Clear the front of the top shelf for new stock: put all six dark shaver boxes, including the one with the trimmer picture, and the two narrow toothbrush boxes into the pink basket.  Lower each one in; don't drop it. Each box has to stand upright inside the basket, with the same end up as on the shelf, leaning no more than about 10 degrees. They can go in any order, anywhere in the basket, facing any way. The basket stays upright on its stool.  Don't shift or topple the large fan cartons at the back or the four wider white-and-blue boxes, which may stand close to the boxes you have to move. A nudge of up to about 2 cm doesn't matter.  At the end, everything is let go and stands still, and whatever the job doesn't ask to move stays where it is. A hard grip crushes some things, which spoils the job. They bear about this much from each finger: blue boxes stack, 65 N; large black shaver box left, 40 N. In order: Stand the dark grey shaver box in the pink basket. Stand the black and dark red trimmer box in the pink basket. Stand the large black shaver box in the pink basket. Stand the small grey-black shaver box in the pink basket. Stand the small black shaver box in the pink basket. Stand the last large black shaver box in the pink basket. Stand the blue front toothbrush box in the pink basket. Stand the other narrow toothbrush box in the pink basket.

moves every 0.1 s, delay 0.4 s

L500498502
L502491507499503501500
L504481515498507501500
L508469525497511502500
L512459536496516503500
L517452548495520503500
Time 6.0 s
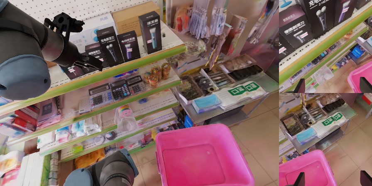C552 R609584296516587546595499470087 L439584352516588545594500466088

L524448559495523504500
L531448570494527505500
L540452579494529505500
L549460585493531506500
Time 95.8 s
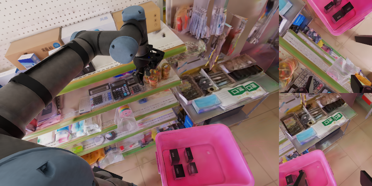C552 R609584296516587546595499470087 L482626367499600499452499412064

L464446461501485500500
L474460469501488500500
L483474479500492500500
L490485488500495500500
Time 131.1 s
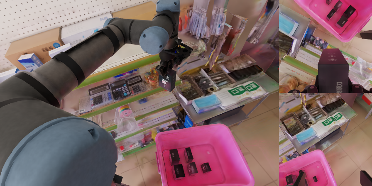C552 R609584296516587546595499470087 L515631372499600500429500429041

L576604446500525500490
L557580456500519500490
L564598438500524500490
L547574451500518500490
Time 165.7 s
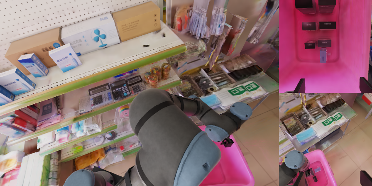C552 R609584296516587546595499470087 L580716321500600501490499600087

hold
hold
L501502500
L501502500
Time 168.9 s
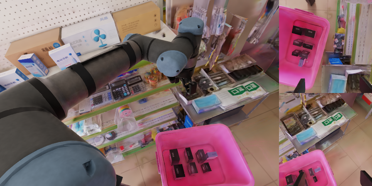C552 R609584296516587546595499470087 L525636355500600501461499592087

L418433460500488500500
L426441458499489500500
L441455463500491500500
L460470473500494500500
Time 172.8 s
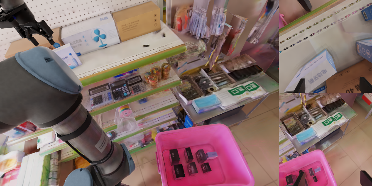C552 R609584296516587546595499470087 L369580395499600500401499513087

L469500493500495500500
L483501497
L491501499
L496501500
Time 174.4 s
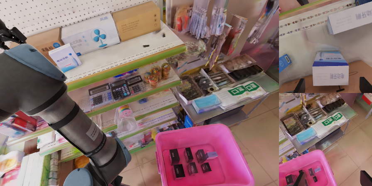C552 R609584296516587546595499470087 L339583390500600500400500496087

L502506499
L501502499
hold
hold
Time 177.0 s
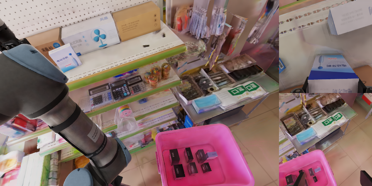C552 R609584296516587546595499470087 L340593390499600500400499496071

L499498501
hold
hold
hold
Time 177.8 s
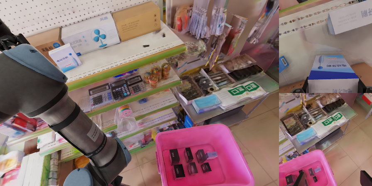C552 R609584296516587546595499470087 L340588390499600500400499496071

L500495500
L499482499
L499464497
L500444495
L502430490
L506423486
L510425482
L512434481
L512450483
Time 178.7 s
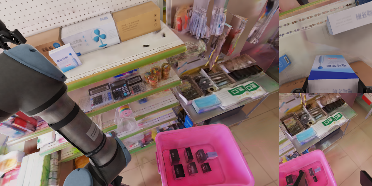C552 R609584296516587546595499470087 L339581390499600500400499496071

L509467487
L506481492
L503490495
L502495497
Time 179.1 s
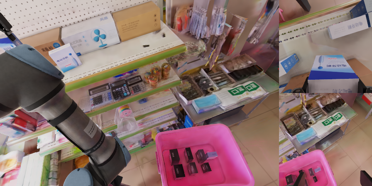C552 R609584296516587546595499470087 L341563386499600500400499496071

L501498498
L500499499
L507499502500501500490
L526499507500504500490
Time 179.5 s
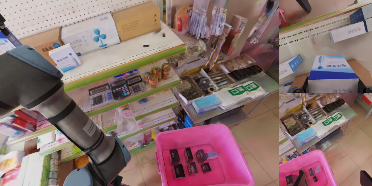C552 R609584296516587546595499470087 L343557384499600500400499496071

L555499514500509500490
L590501519500515500490
L625503520500521500490
L606503515500518500490
L628508508501521500490
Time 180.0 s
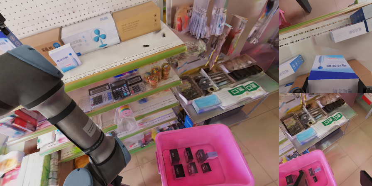C552 R609584296516587546595499470087 L345557384500600500400500498071

L647513496501525500490
L621512493501520500490
L639518479500524500490
L602515481500518500490
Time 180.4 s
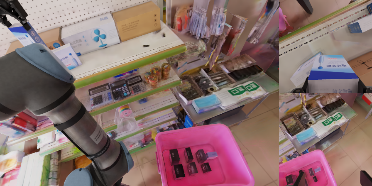C552 R609584296516587546595499470087 L369557389500600500401500512071

L619522467500521500490
L630529451500524500490
L606525457500520500490
L611530444500522500490
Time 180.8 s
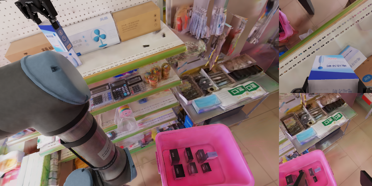C552 R609584296516587546595499470087 L400560388500600500404500530071

L606534436501522500490
L581528447501518500490
L576530443501518500490
L563528447500515500490
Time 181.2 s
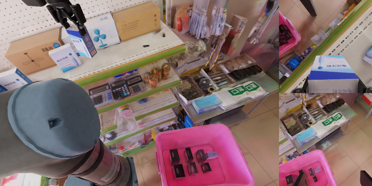C552 R609584296516587546595499470087 L428565379500600500411500546071

L550523455500513500490
L535517468500509500490
L521510480500505500490
L511506489
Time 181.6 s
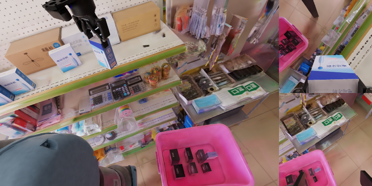C552 R609584296516587546595499470087 L450573365500600501420500560071

L505503494
L503502497
L502501498
hold
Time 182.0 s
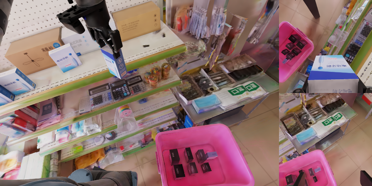C552 R609584296516587546595499470087 L459577357500600500425500567071

hold
hold
hold
hold
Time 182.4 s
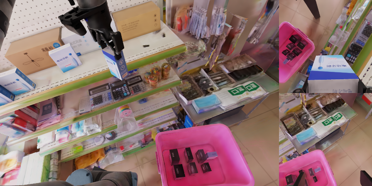C552 R609584296516587546595499470087 L460577355500600500426500567071

L502503504
L511511511500502500490
L525525522500505500490
L544543534500508500490
L566563543500511500490
L589584546500514500490
L575571536500512500490
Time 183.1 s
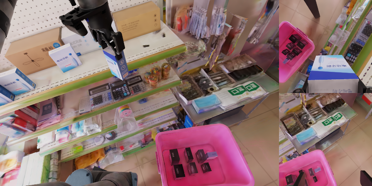C552 R609584296516587546595499470087 L461578356500600501426499567071

L592587531500514500490
L610603521499516500490
L591586513499513500490
L611606501499515500490
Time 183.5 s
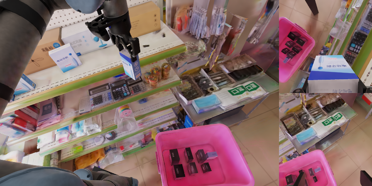C552 R609584296516587546595499470087 L475591366500600501432499573071

L583581496500511500490
L603603482500514500490
L578579482500511501490
L598604464500514501490
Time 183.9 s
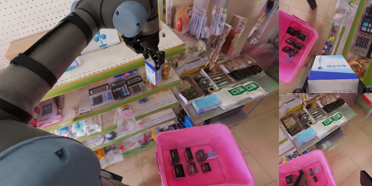C552 R609584296516587546595499470087 L498613372500600501441500581071

L575581469500511501490
L592606448500514500490
L569582457500511500490
L582605434499514500490
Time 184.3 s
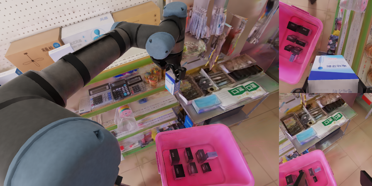C552 R609584296516587546595499470087 L521634369500600501450499587071

L561582446499511500490
L570602422499514500490
L552579438500510500490
L556596416500513501490
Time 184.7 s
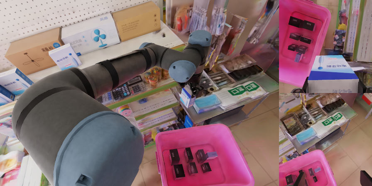C552 R609584296516587546595499470087 L541656359500600501459499591071

L541574434500509501490
L542588416500512501490
L538596403500513501490
L528578419500511500490
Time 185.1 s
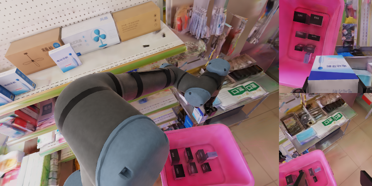C552 R609584296516587546595499470087 L557678344501600501469500595071

L523580413500511500490
L516574416500510500490
L511568422500509500490
L507554437500507500490
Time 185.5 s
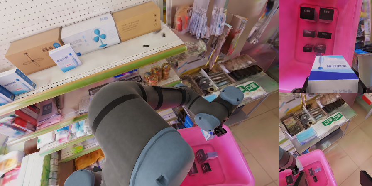C552 R609584296516587546595499470087 L568698324500600501478499598071

L503537457500505501490
L501523475500503501490
L500513487
L499507494
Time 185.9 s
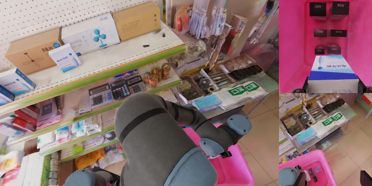C552 R609584296516587546595499470087 L572716304501600501487499599071

L499504497
L499503499
L499502499
hold
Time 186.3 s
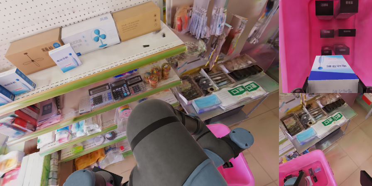C552 R609584296516587546595499470087 L573723296500600501490499599071

hold
hold
hold
hold
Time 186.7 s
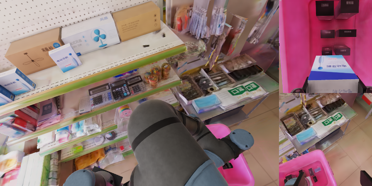C552 R609584296516587546595499470087 L573723296500600501490499600071

L504504502
L514518504
L528539508
L543564511
L555592512
L560618511
L547598508
L544613504
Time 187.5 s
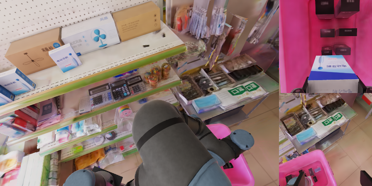C552 R609584296516587546595499470087 L575728296499600501490499600071

L538626499
L528602498
L523614494
L515618490
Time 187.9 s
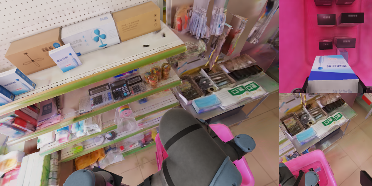C552 R609584296516587546595499470087 L588751299499600501490499600071

L509621487
L503612486
L499588487
L498559491
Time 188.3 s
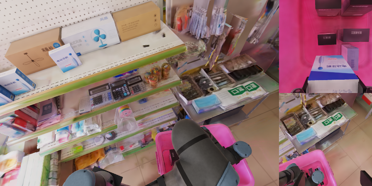C552 R609584296516587546595499470087 L596778299499600501490499600071

L499534494
L500517497
L500508499
L501503500
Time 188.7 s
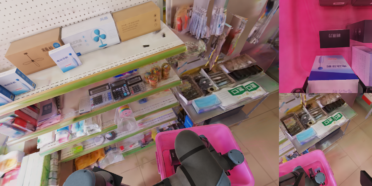C552 R609584296516587546595499470087 L597805296499600501490499600071

hold
hold
hold
hold
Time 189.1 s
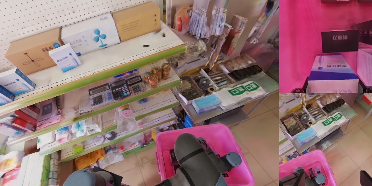C552 R609584296516587546595499470087 L597811295499600501490499600071

hold
L500500500499500500517
L500500500499500500517
L500500500500500500517
L499500500500500500517
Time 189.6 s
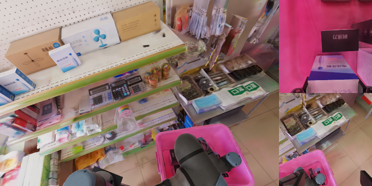C552 R609584296516587546595499470087 L597811295500600501490499600071

L499500501500500500517
hold
hold
hold
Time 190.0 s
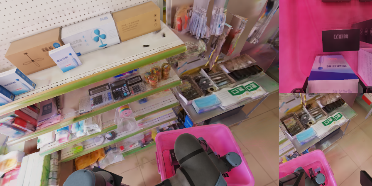C552 R609584296516587546595499470087 L597811294500600500490500600079

hold
hold
hold
hold
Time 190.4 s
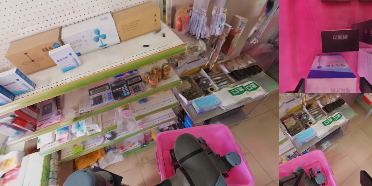C552 R609584296516587546595499470087 L597811295500600500490500600087

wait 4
L502492501
L504474504
L506446508
L505414512
L501383515
L493359515
L491385511
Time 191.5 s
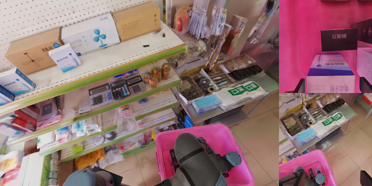C552 R609584296516587546595499470087 L598809295500600501490499600087

L482378507
L472375503
L475402501
L468398498
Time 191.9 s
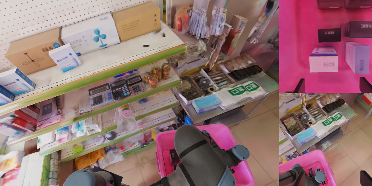C552 R609584296516587546595499470087 L599784298500600501490499600087

L463404496
L461411494
L466429494
L475452495
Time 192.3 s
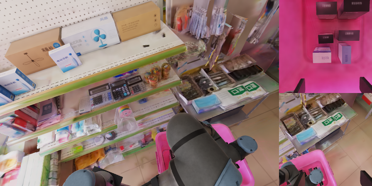C552 R609584296516587546595499470087 L594755300500600501490499600087

L484472497
L491486498
L495494499
L497498499
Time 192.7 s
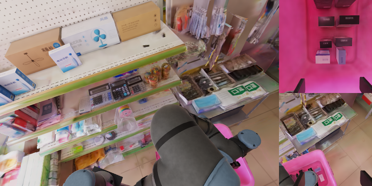C552 R609584296516587546595499470087 L586734299500600501490499600087

hold
hold
hold
hold
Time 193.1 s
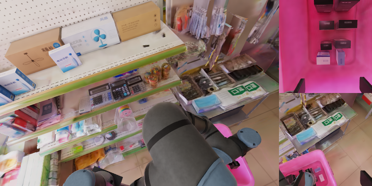C552 R609584296516587546595499470087 L583729298500600501490499600087

hold
hold
hold
hold
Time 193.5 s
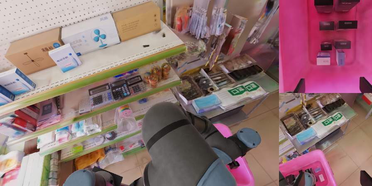C552 R609584296516587546595499470087 L583729298500600500490500600087

hold
hold
hold
hold
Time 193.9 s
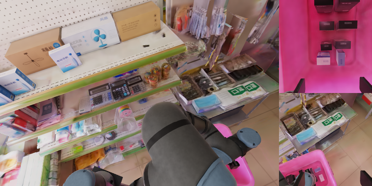C552 R609584296516587546595499470087 L583729298500600500490500600087

hold
hold
hold
hold
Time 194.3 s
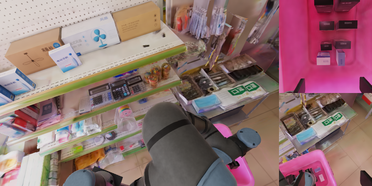C552 R609584296516587546595499470087 L583729298500600500490500600087

done
